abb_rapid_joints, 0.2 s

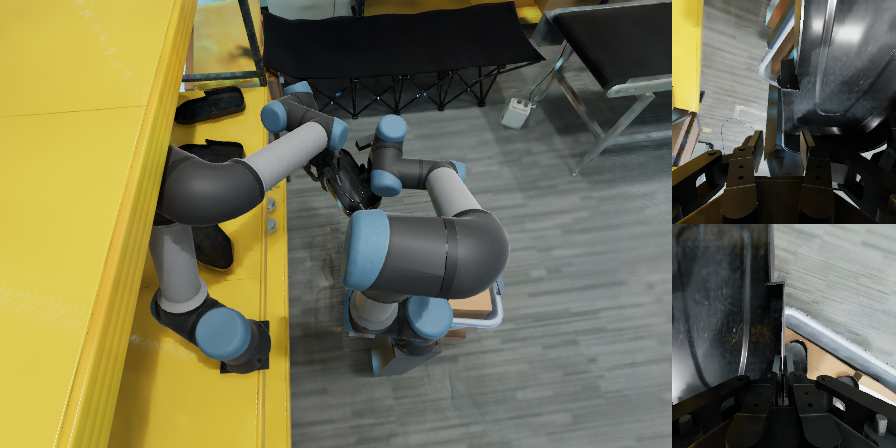R joints -192 -93 128 -134 -85 -32, 457 -185 142, 16 6 -98, 35 -94 0, 3. L joints -214 -67 91 -89 -123 -50, 436 -46 181, -60 -26 -76, 40 -92 0, 34. Camera -180 -26 1044, 48 -2 -88, -9 -100 -2
T_ROB_R: MoveAbsJ [-191.8,-92.8,128.2,-134.0,-84.6,-31.9], vmax, fine, tool0;
T_ROB_R: g_MoveTo 3.0;
T_ROB_L: MoveAbsJ [-214.2,-67.0,91.1,-89.1,-123.5,-50.3], vmax, fine, tool0;
T_ROB_L: g_MoveTo 34.2;

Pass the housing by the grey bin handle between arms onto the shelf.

T_ROB_R: g_MoveTo 0.3;
T_ROB_L: MoveAbsJ [-213.5,-65.4,90.7,-87.7,-125.6,-47.9], vmax, fine, tool0;
T_ROB_L: g_MoveTo 33.9;
